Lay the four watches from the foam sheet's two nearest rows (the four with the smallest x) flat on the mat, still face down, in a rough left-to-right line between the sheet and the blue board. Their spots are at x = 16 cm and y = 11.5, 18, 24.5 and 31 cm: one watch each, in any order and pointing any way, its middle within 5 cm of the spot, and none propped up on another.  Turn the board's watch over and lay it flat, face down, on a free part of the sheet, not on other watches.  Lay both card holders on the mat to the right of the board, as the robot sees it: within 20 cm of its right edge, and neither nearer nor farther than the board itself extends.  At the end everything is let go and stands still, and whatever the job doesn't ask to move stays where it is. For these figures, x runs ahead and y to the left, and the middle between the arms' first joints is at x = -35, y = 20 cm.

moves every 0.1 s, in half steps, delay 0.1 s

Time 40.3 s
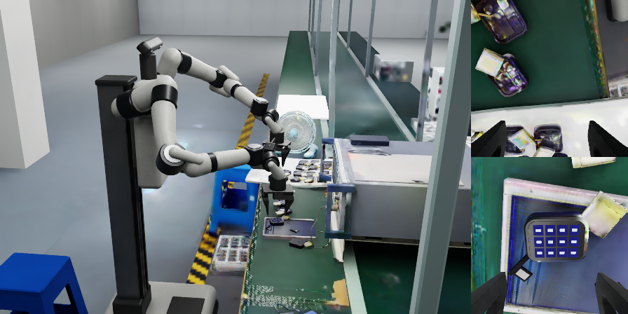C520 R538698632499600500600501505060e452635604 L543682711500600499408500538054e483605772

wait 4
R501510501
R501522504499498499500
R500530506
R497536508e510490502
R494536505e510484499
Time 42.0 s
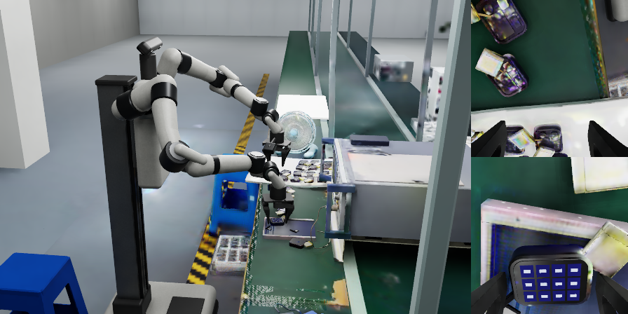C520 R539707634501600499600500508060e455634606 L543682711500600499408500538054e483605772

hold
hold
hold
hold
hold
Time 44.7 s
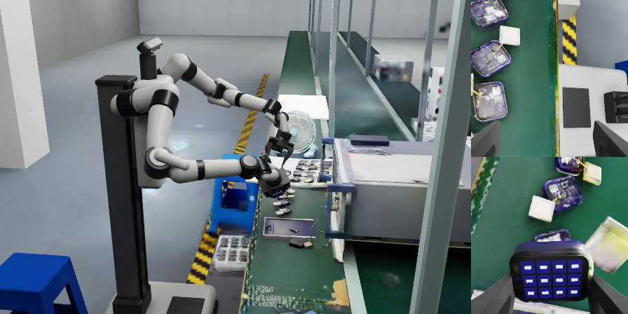C520 R540686654521575562591462515048e442637600 L540678702469569435406467510061e479620777

R498488542535490484490 L496504490472480523500
R497488544535490484490 L496506490472480523500
R495488545536488486490 L499506490472480523500
R500486544536488486490 L499506487472480523500
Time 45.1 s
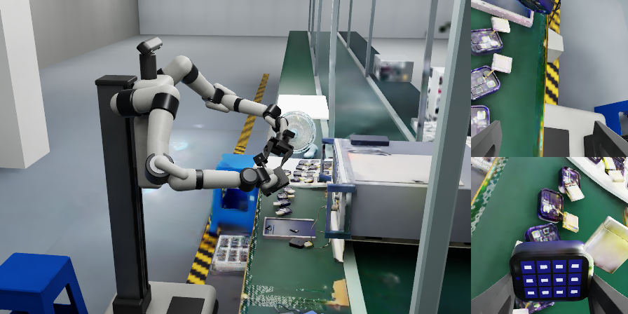C520 R539684662522556580585449512048e442644604 L539676699468549419411454507061e477626778

R500486544536488486490 L499506487472480523500
R500484544537488484490e518546552 L498506486472480523500
R497484544536488486490e519544556 L498506489472480523500
R497484547536488486490 L498506489472482523500
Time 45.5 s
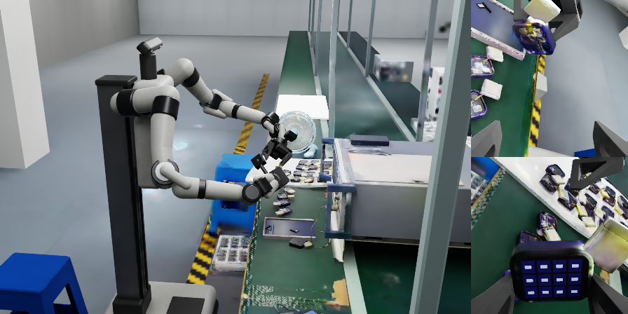C520 R540681669521533592579439504048e446651612 L539675697474528408418443506061e474632777

R495484548535488484490 L499506487472482523500
R500482544536488483490 L499504487472480523500
R501478543536488483490 L499504487472480526500
R504480537522492488490 L495510474485488516500
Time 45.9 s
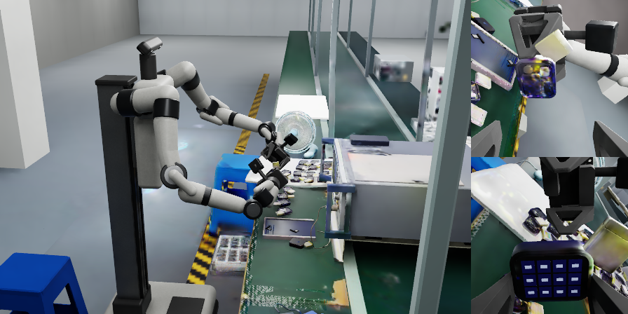C520 R539679678514504599572431492048e452657623 L539674695485503401428431509061e471640776

R504486531506496495490 L494508459494496505500
R502490523 L497504459
R501496516 L496500469
R501502510 L497502476
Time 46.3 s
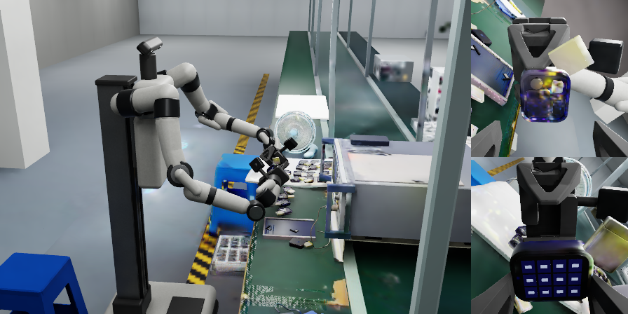C520 R539676681513500599570429491048e455657628 L539675689487499401430429510061e470643775

R500502508 L499502479
R500502508 L498504477
R498502507 L495504480
R498502507 L498504483
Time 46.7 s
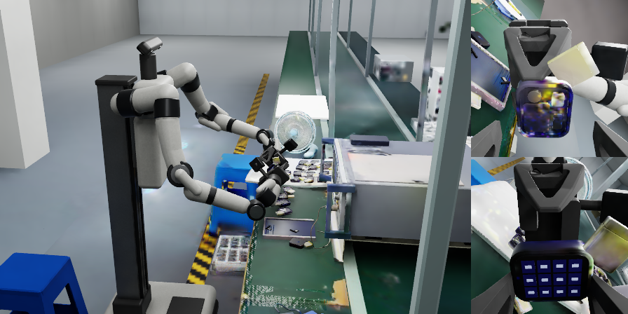C520 R540676682513500599570429491048e455657628 L538675686487499401430430510061e470644773

R498502507 L499502484
R498502507 L498504483
R500500506 L498506486
R500500503 L498504489
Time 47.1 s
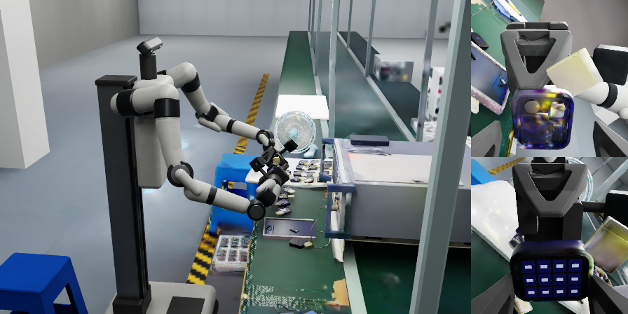C520 R540677682513501599570429491048e455657628 L538675683487499401430430510061e470644772

L499504493
L499504496
L499504496
L499504496
L500504497
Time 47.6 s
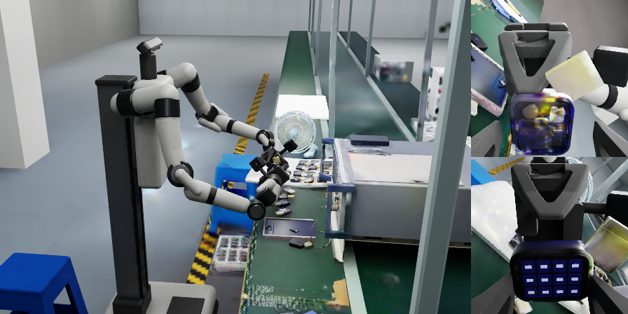C520 R540676682513500599570429491048e455657628 L538675683487499401430430510061e470645772

L500502497
L500502497501500501467
L500502500501500501467
L500502500500500500479
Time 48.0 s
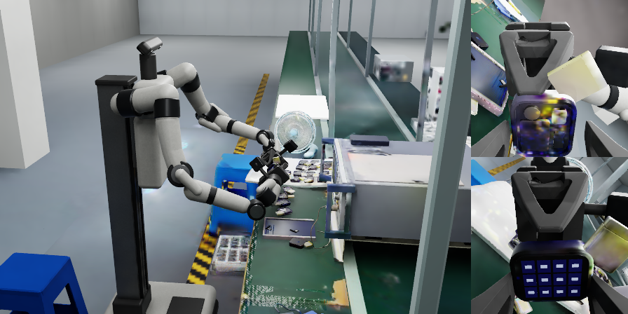C520 R540676683513500599570429491048e455658628 L538676683488501401430429508039e470645772

L497498500499500499490
L497498500499500499490
L497498500500500500490
hold
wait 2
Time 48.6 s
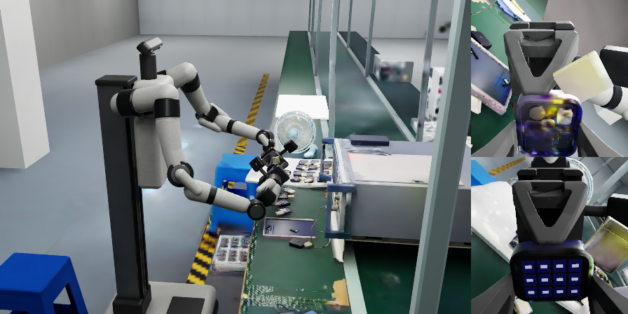C520 R540676683513500599570429491048e455658628 L538675683488501401430429508039e470645772

hold
R500500500500500500515
R500500500500500500515
R500500500500500500512
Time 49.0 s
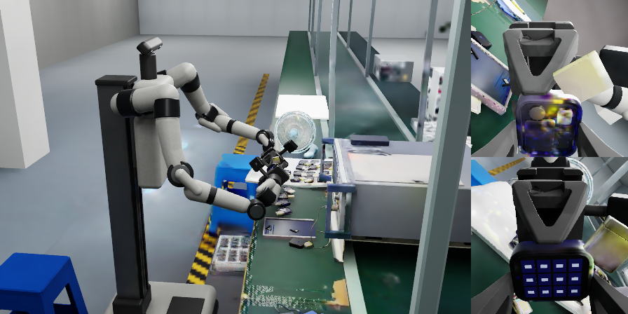C520 R540676683513500599570429491060e455658628 L538675682487500401429430509039e470645772

L504502504
L504502504
L503502503
hold
R499500482 L505500520
R496500463 L507502540
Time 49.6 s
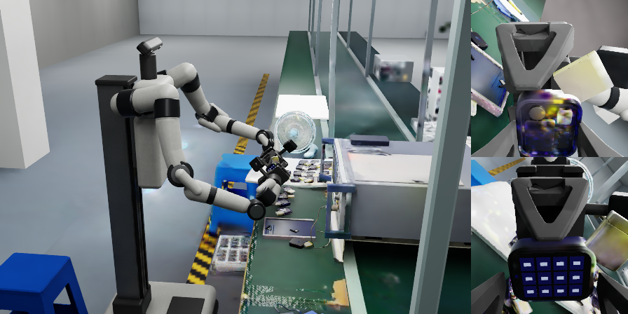C520 R539677682513500599571430491061e455657627 L537675682487500401430430510039e470644773

R495502439490504504500 L505510564512506492490
R496502422477508508500 L507514578523512484490
R500502426467514514500 L504516572533516477490
R499508441461514520500 L505508561535518473490
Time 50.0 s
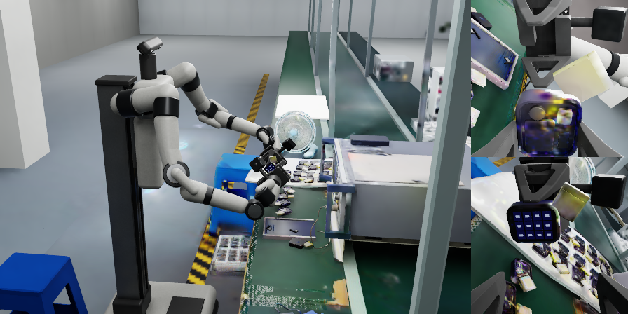C520 R539675672516509598573432495061e452654620 L537678693481510402427433507039e470640776

R496512449460514521500 L501512557536520474490
R496514449460514521500e458468443 L497512552536520474490
R496512455461514520500e464466452 L501508554535520473490
R498512453461516520500 L501506554535520473490
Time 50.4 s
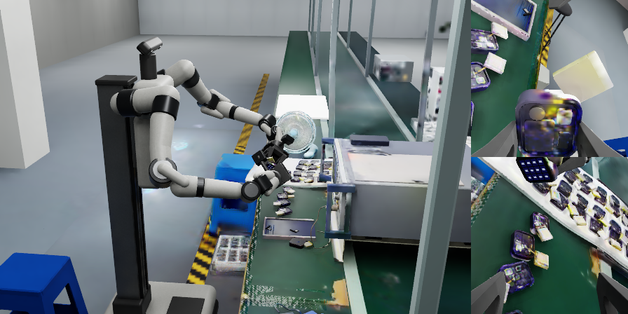C520 R540676662523540589583444504061e443646606 L537682705472540412415447502039e472630781

R498508450461514520500 L501510557535520473490
R500506450461514520500 L499510555536522474490
R502502452460514518500 L501510557536520474490
R500500453460512518500 L501506557535520473490
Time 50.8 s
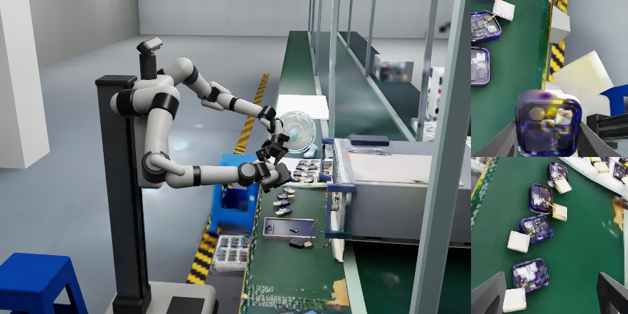C520 R540678654525562575590456507061e440639600 L536685714470561427409459503039e472623784

R500500453460512518500 L501508557535520473490
R500500453460512518500 L502510558535520473490
R502496455460512518500e516470494 L504510557535520473490
R503496453461514520500e521474499 L505508558535518473490
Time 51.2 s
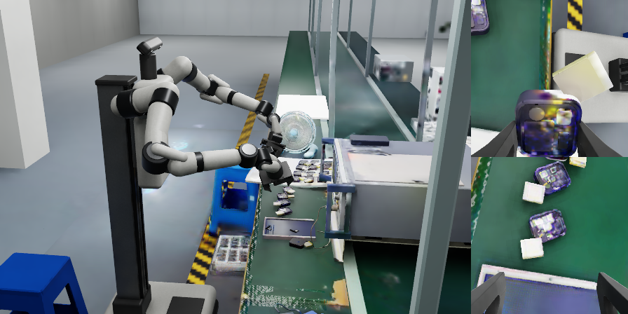C520 R541679644520585549596473508061e443630596 L535688726473583451404475510039e470616787

R503496456463514518500 L505506558536518472490
R503496462463512518500 L505506558536520472490
R506490462464512517500 L505506555535520473490
R509488459464514517500 L506506557535520473490
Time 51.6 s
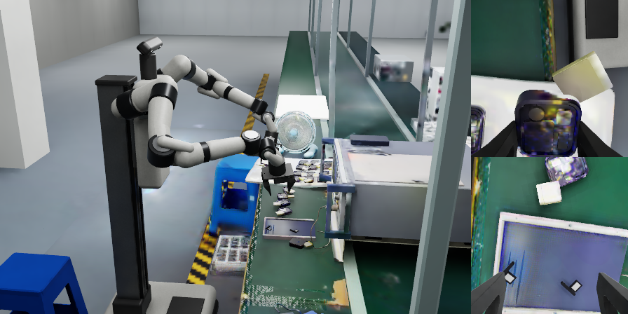C520 R540679635510597523599489504061e448625597 L534692737484596476402489519039e468610790

R507492455463514518500 L504518557535520473490
R507492458463514518500 L505528558535518473490
R507490478478508509500e531454512 L503544538523510484490
R506490495493502501500e515454502 L505552520512504492490
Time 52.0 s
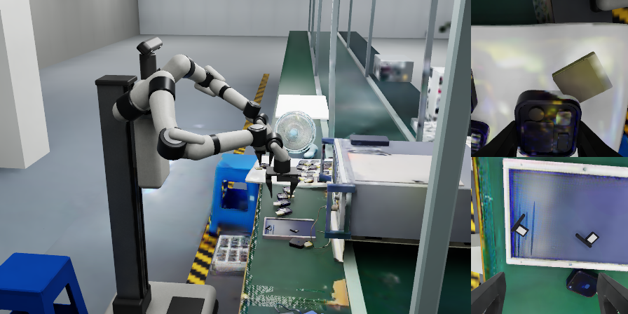C520 R541679628499600500600501497061e454620600 L533698746497600498405498530039e466609791

R506490497 L505546506
R505492487 L503538500
R502496490 L502524496
R500498492e501474499 L504518499
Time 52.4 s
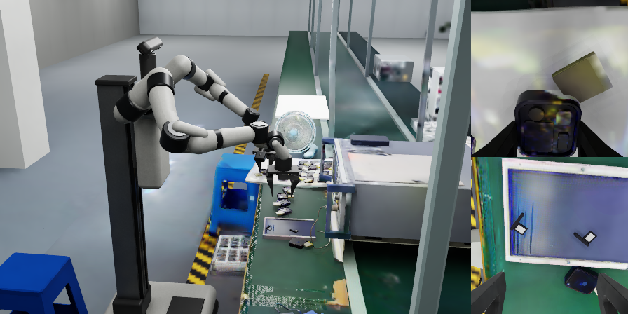C520 R541678629500600500600500497061e456615600 L534704748499600500404499529039e466612790

R500498494e504468499 L504512499
R502496496 L504510499
R503496500 L504506499
L504502499
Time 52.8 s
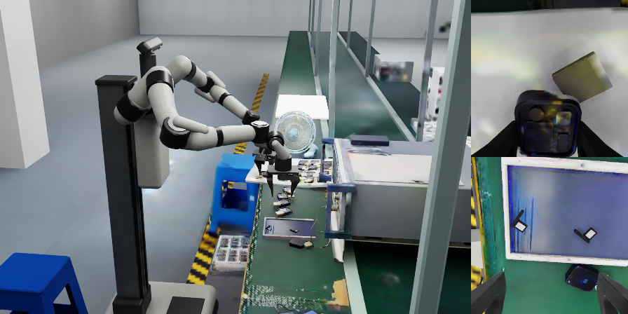C520 R541678628500600500600500497061e456613600 L534707748499600500404499529039e467613790

L504502499
L504502499
L504500499
R499504499
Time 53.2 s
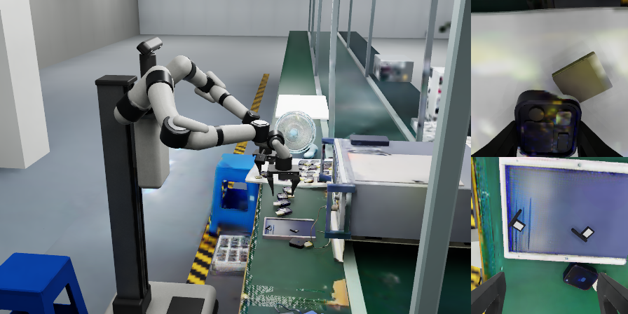C520 R542678628500600500600500497061e457612600 L535707748499600500404499529039e467613789

hold
hold
hold
hold
R492506497500478500460 L499500501500500500519
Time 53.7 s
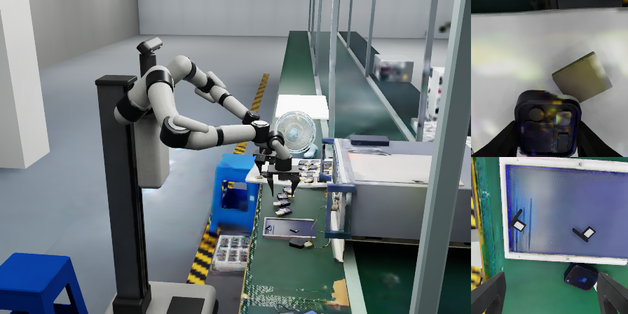C520 R542678628500600500600500496061e456611600 L535707747500600500404500530039e467613789

R482512495500456500460 L499498501500500500519
R475518491500446500474 L500480500500500500515
R473522492501446501494 L500462500
R475522491501446501500 L499434499
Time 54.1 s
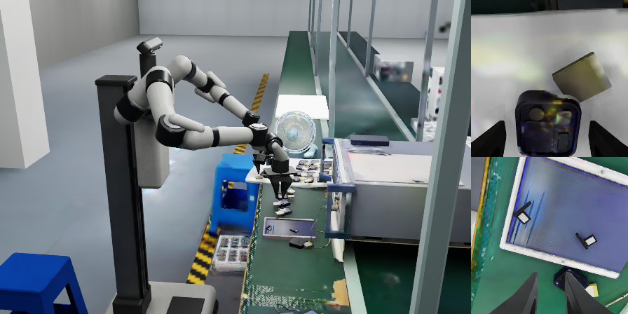C520 R538680627500600500595500531020e453610598 L534705746499600499405500530056e466611790

R479518486500446500500 L499412501
R478524485499446499500 L492404500
R478528488499446499500 L482406492
R481552491499454501500 L479426489
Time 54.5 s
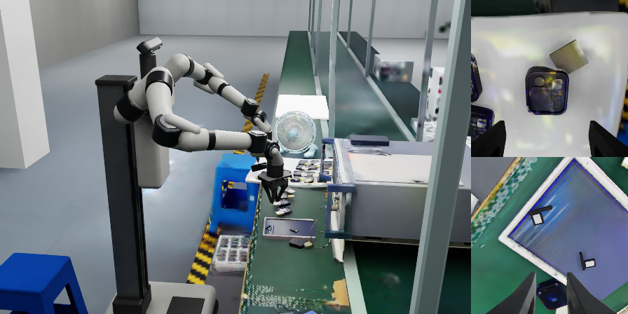C520 R533684626501600500576499565020e451611597 L533688745500600499405500530056e464603792

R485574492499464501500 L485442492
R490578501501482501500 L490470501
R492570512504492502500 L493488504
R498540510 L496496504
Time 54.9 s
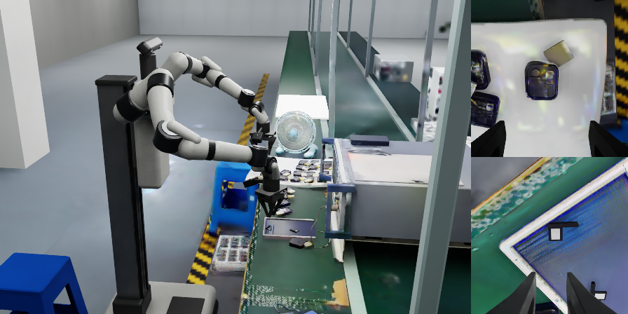C520 R532697623501600500566500575020e452616598 L531682744501600500405501531056e462598793

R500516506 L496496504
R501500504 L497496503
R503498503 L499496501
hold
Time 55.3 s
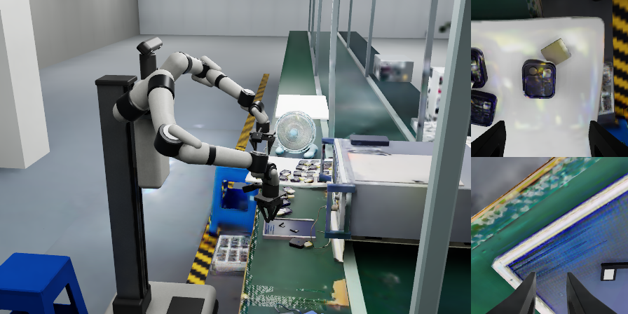C520 R531700624499600500566500575020e452618599 L531681744500600500405500530056e462598793

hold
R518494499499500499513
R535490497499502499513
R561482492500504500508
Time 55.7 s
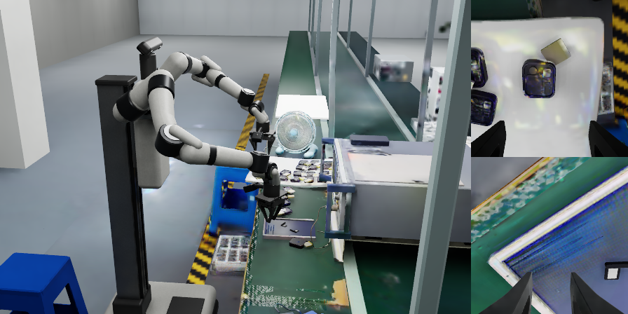C520 R534699623500600500566500575032e455619601 L531681744500600500405500530056e462598793

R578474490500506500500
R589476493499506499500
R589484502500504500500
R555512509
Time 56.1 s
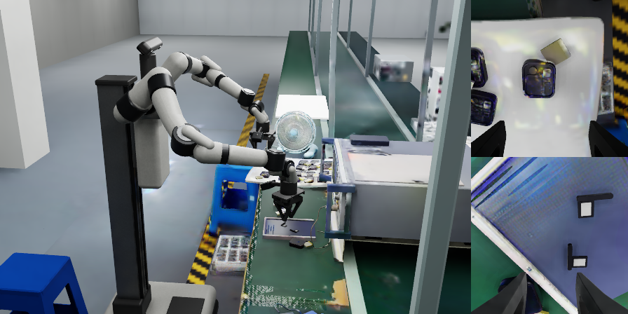C520 R548696619501600499570500572033e464621608 L531681744500600500405500530056e462598793

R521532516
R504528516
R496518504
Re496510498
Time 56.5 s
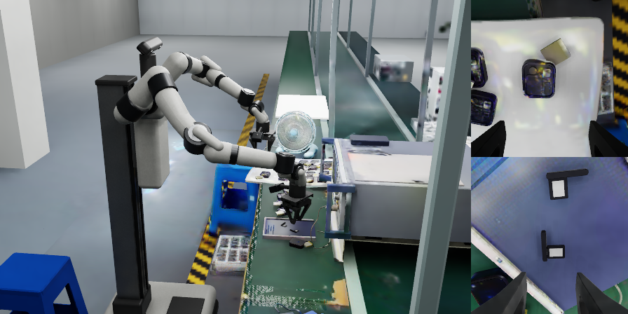C520 R553699621500600500570500572033e471622616 L531681744500600500405500530056e462598793

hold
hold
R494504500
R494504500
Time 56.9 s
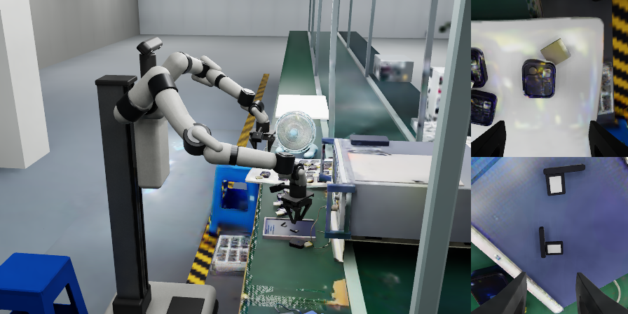C520 R554699621501600500570499571033e471623615 L531681744500600500405500530056e462598793

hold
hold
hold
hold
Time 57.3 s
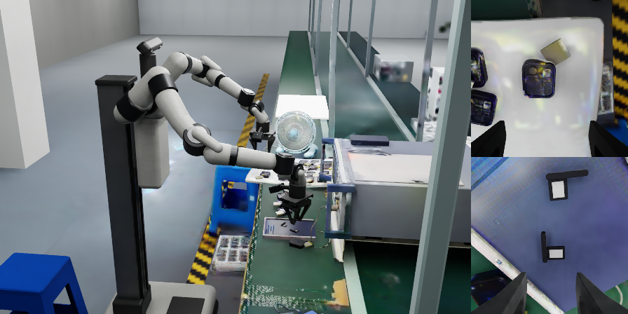C520 R553699621501600500570500572033e471624616 L531681744500600500405500530056e462598793

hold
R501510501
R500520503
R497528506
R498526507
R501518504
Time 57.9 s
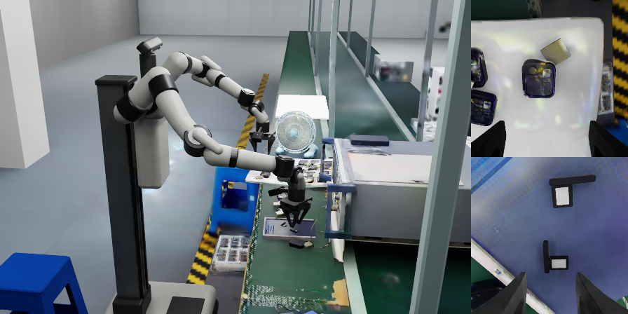C520 R552704621500600499570501572033e472625617 L531681744500600500405500530056e462598793

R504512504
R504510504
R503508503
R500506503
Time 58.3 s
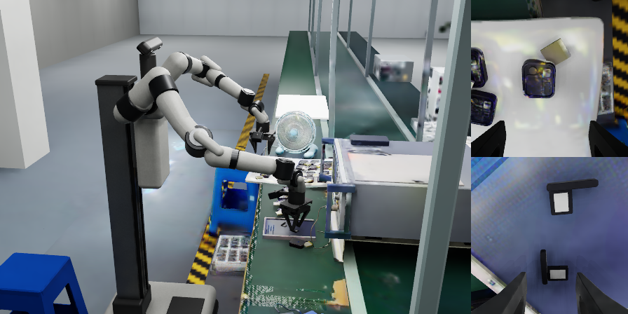C520 R553705621500600499570501572033e472626618 L531681744500600500405500530056e462598793

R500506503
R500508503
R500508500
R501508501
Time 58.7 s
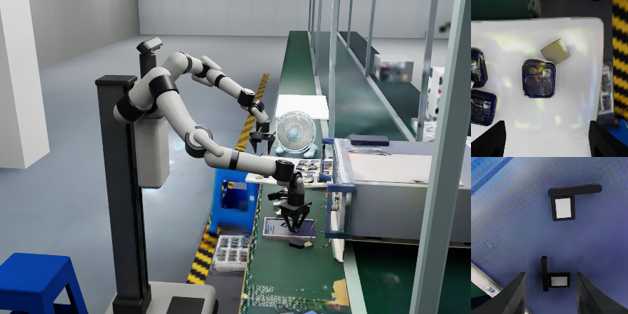C520 R552707621500600499570501572033e472626618 L531681744500600500405500530056e462598793

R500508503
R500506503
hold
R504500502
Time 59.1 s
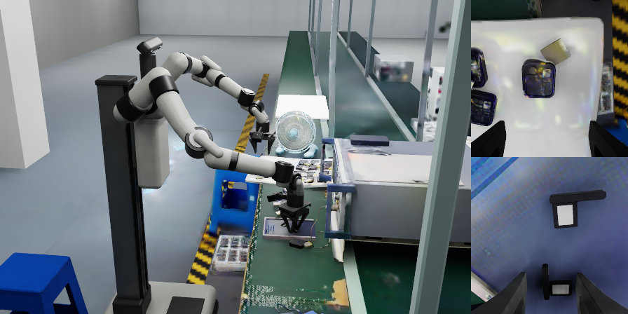C520 R552708621500600499570501572033e472627618 L531681744500600500405500530056e462598793

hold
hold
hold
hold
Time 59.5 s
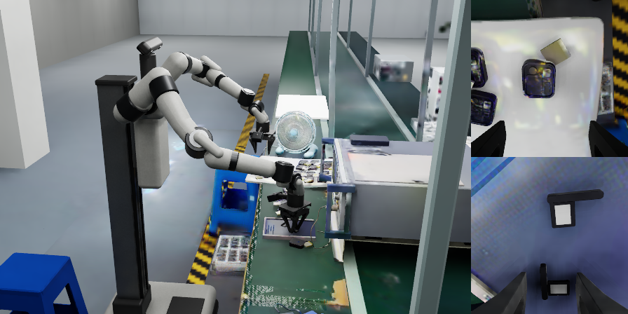C520 R552708622500600500569500572033e472627619 L531681744500600500405500530056e462598793

hold
R501500499500500500495
R501498499500500500495
R500500500500500500494
R500500500500498500494
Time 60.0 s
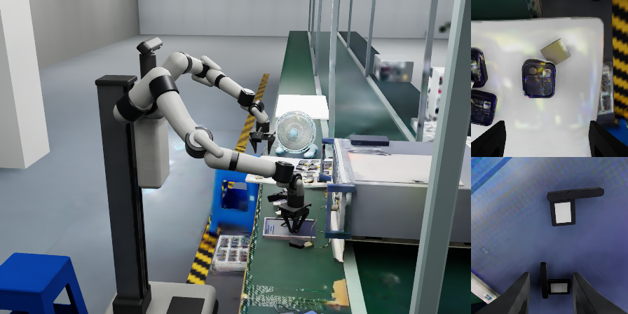C520 R552708621500600500570500572028e472627619 L531681744500600500405500530056e462598793

R500498500500500500495
R501498501500500500494
R500500500500500500494
R499500499500500500494
